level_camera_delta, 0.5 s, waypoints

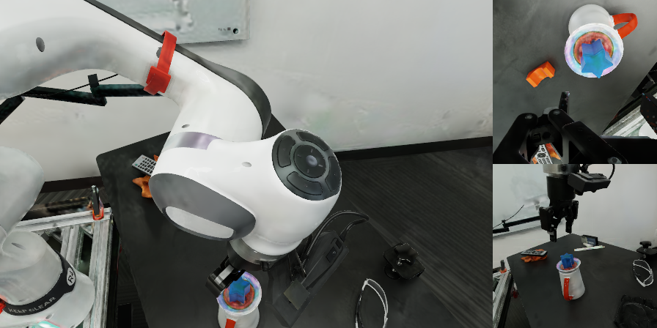R -16 550 265, -20 96 18, -66 0 -75, 73. Camera 784, 0 74 67, 100 0 0

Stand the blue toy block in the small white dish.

R499500500500499499501
